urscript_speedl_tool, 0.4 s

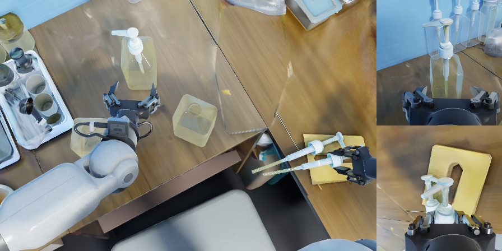R 377 1155 232, -43 84 32, 21 44 -87, 39. L -132 1055 403, 5 54 84, 100 1 -6, 88. Camera 1216, 0 96 27, 100 0 0

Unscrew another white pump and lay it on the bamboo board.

speedl(in_tool([0.010, 0.017, 0.028, 0.00, 0.00, 0.00]), a=5) # right
rq_move(192) # right
speedl(in_tool([0.000, 0.006, 0.006, 0.04, 0.01, -0.05]), a=5) # left
rq_move(0) # left
